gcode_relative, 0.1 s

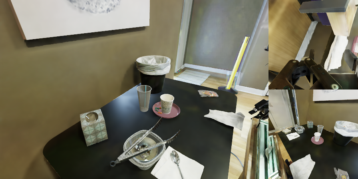R 107 -351 32, 57 61 -55, 40 38 84, 60. Camera 224 569 568, 59 -65 -47, -75 -66 -4

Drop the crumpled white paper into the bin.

G91 G1 X-0.7 Y-0.5 Z0.3 A-0.1 B0.0 C-0.1 S59.7
